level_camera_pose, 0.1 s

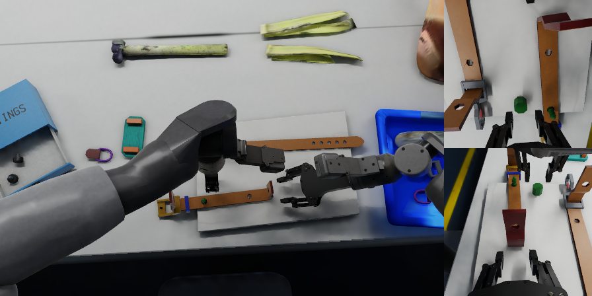R 135 801 141, -85 52 -11, -13 0 99, 38. L -21 782 168, 0 100 -1, 5 -1 -100, 33. Camera 850, 0 96 28, 100 0 0
R534700285415552489487500599038 L495696292500600499505499400033

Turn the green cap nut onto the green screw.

L494695293499600500505500400034
